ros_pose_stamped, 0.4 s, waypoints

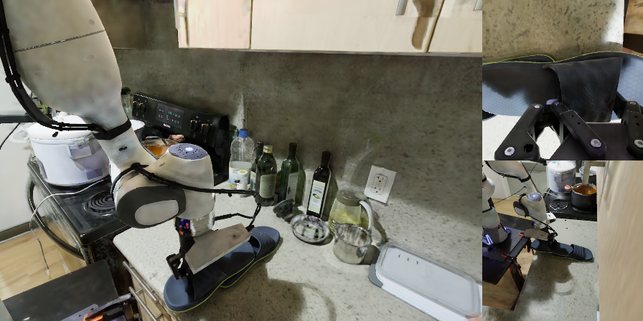R 369 24 69, 6 5 -100, -100 -3 -6, 63. Camera 178 -373 574, 57 72 -41, 79 -61 3
pose: {position: {x: 0.3694, y: 0.0236, z: 0.0690}, orientation: {x: -0.717, y: 0.696, z: -0.003, w: 0.039}}
gripper: {position: 0.0627}

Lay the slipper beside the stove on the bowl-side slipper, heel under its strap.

pose: {position: {x: 0.3788, y: 0.0249, z: 0.0663}, orientation: {x: -0.725, y: 0.688, z: -0.014, w: 0.046}}
gripper: {position: 0.0240}
